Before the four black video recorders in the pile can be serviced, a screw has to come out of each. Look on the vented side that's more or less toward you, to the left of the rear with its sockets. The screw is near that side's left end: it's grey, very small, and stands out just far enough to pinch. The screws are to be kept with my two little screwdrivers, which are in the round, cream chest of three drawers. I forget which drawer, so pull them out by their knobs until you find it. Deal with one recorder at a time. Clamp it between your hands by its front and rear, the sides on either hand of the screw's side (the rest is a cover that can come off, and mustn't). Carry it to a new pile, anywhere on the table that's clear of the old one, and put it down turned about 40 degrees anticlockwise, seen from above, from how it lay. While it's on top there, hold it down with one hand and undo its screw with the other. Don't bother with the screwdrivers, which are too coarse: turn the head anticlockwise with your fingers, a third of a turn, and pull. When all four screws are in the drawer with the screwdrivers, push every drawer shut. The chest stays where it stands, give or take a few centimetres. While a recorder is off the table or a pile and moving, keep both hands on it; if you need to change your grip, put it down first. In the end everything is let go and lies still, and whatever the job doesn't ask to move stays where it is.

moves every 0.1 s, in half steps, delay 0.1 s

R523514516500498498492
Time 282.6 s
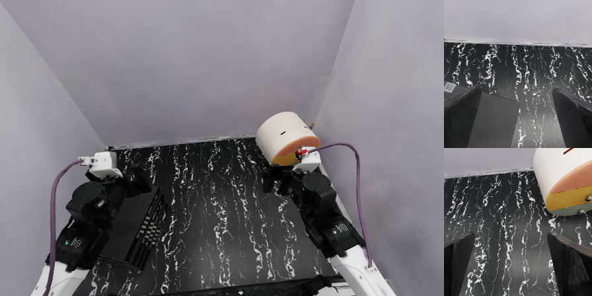C549 R540636345480521596597517516088 L430629341500516599599488502090

R544528529500494494492
R556534538500494494494
R553530544505488492491
R541522547507480492491
R537516545511478493494
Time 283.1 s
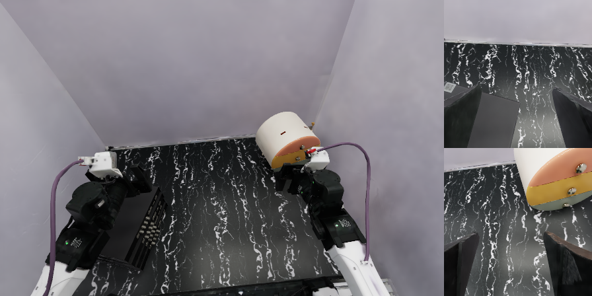C549 R554646351483527595598515513074 L430629341500516599599488502090

R541516547511478491491
R539516547513476491492
R537510545513478489494
R543514547513478489491
R545514547513478489491
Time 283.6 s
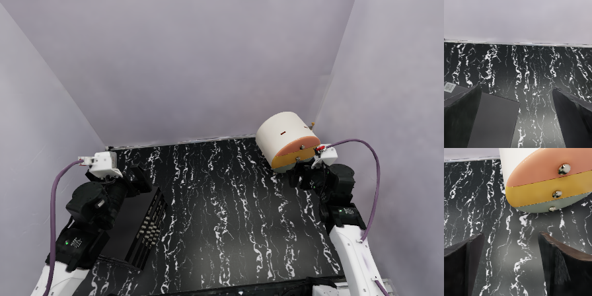C549 R565654359478529593597512519061 L430629341500516599599488502090

R545512545513480489494
R549516547513480489492
R545512545515480487492
R545506545515480487494
R530490536515484489500
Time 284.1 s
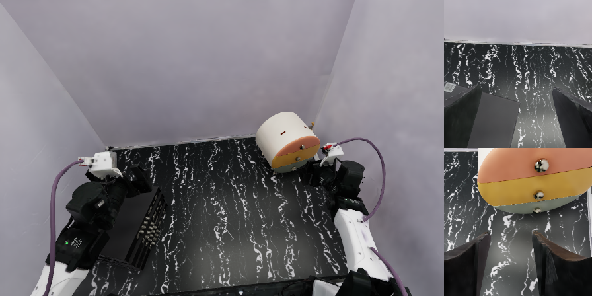C549 R576665366474532591596510524050 L430629341500516599599488502090

R524478534517484489491
R522466534519486487491
R526462536521488487494
R526468534517490489500
R520470529517490491500
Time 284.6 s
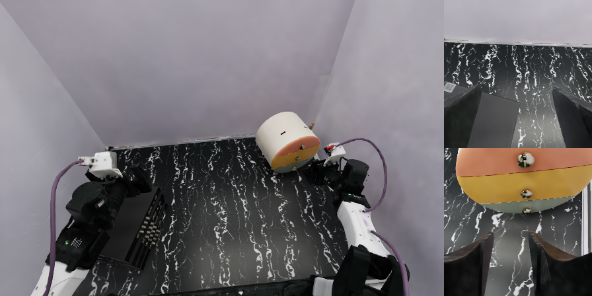C549 R580667369471532590596507528042 L430629341500516599599488502090

R518468527515490491500
R518468525515492491500
R518468525515492491500
R518470523515492493500
R514470523515494493500
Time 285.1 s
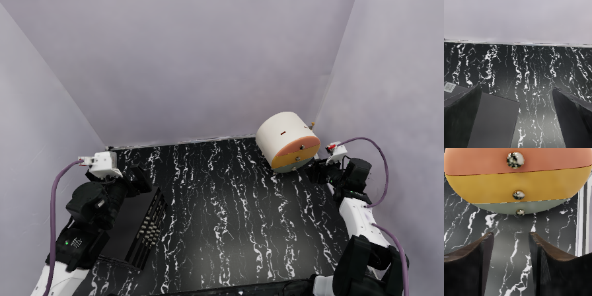C549 R583669371469531590595506530042 L430629341500516599599488502090

R511466521515494493500
R507462519515494493500
R505460516514494495500
R505462516512494495500
R505462516512496495500
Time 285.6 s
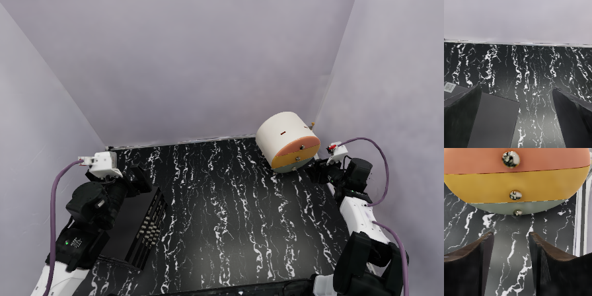C549 R583668372469530590595504532042 L430629341500516599599488502090

R505468514510496495500
R502480506508498497500
R500494502
hold
R500504498
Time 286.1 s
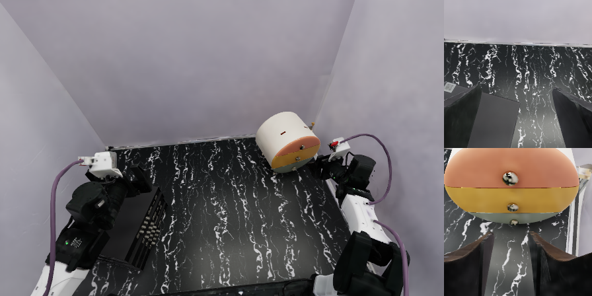C549 R584664374468526591594500533042 L430629341500516599599488502090

R500506498
R500506498
R500506498
R500506498
R500506498
R500506498
R500506498
R488498525
R479492549
R473486568
R476478557
R479476549
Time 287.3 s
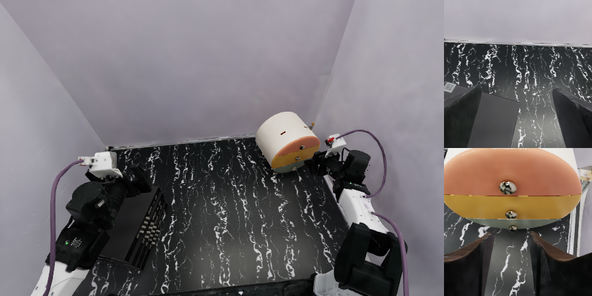C549 R581664381467527590594500534042 L430629341500516599599488502090

R483476541
R483478543
R481482541
R484486531
R486488527
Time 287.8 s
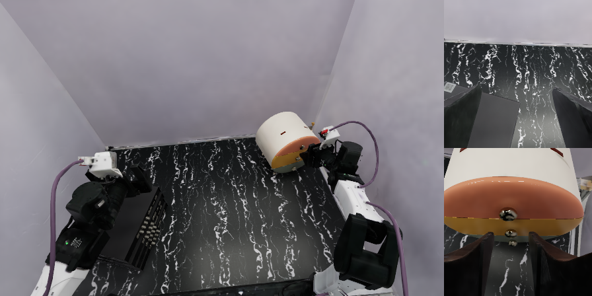C549 R580663387468527591594499534042 L430629341500516599599488502090

R486488523
R484488525
R484488525
R484488525
R487488521
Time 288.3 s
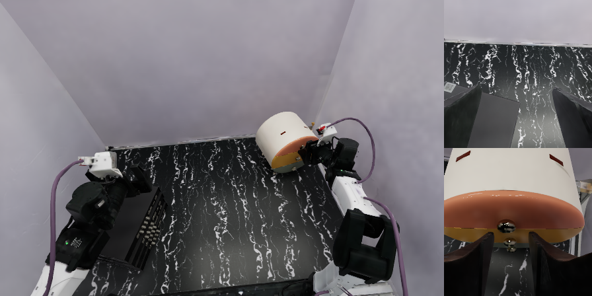C549 R579663390468527591594499533042 L430629341500516599599488502090

R489488515
R491488509
R489488507
R489488507
R489490507
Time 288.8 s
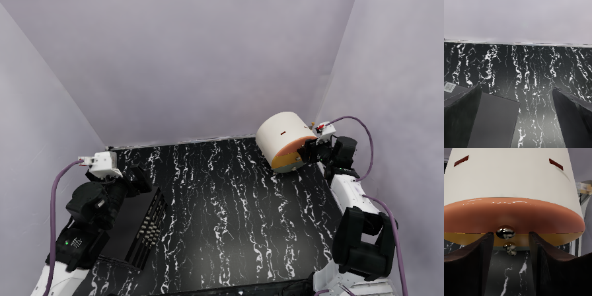C549 R578662392468526591594499533042 L430629341500516599599488502090

R494496504
hold
R502506498
R502504498
hold
